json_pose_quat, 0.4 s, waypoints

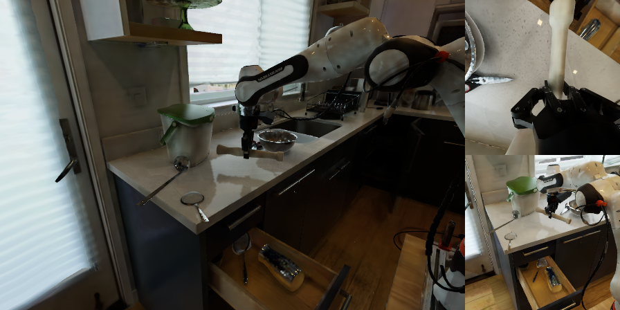R 723 -55 62, -1 0 -100, -45 89 0, 35. Camera 167 664 419, 62 -69 -37, -74 -67 1
{"arm": {"position": [0.723, -0.055, 0.062], "rotation": [0.004, 0.233, -0.972, 0.000], "gripper": 0.035}}

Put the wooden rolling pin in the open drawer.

{"arm": {"position": [0.693, -0.029, 0.075], "rotation": [0.003, 0.214, -0.977, -0.015], "gripper": 0.000}}
